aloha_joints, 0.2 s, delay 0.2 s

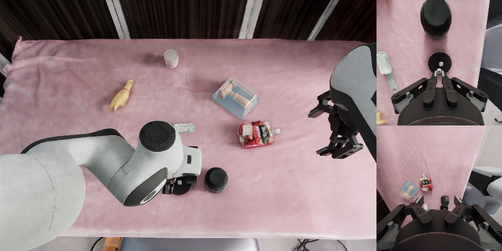R joints -53 -13 34 -135 24 117 12, 444 -334 269, 0 26 -97, -100 -1 0, 85. L joints 9 17 -35 -144 21 154 6, 396 26 57, -3 1 -100, -100 8 3, 11. Camera 224 -40 862, 39 1 -92, -3 -100 -2
[0.159, 0.289, -0.612, -2.509, 0.362, 2.692, 0.097, 0.13, -0.918, -0.234, 0.587, -2.362, 0.424, 2.033, 0.211, 1.00]

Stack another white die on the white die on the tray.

[0.148, 0.252, -0.613, -2.545, 0.366, 2.722, 0.072, 0.00, -0.918, -0.234, 0.587, -2.362, 0.424, 2.033, 0.211, 1.00]
